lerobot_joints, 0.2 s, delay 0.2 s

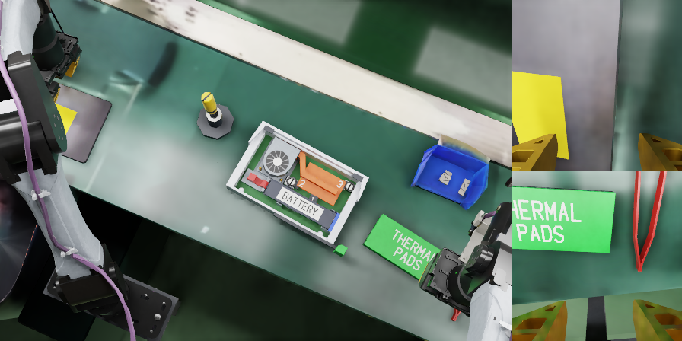R joints -7 79 56 -66 0 -1, 218 -257 103, 0 0 -100, -10 -99 0, 40. L joints 37 129 99 -70 -6 -56, 295 476 28, -21 -3 -98, 98 4 -21, 50. Camera 57 -7 1064, 22 9 -97, 39 -92 0
{"right_j1.pos": -7.0, "right_j2.pos": 79.4, "right_j3.pos": 55.5, "right_j4.pos": -66.0, "right_j5.pos": 0.1, "right_j6.pos": -0.9, "right_grip.pos": 43, "left_j1.pos": 37.2, "left_j2.pos": 129.0, "left_j3.pos": 98.6, "left_j4.pos": -70.2, "left_j5.pos": -5.9, "left_j6.pos": -55.7, "left_grip.pos": 54}

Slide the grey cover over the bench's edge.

{"right_j1.pos": -7.0, "right_j2.pos": 79.4, "right_j3.pos": 55.5, "right_j4.pos": -66.0, "right_j5.pos": 0.1, "right_j6.pos": -0.9, "right_grip.pos": 42, "left_j1.pos": 37.5, "left_j2.pos": 129.9, "left_j3.pos": 96.7, "left_j4.pos": -67.1, "left_j5.pos": -6.3, "left_j6.pos": -55.3, "left_grip.pos": 53}
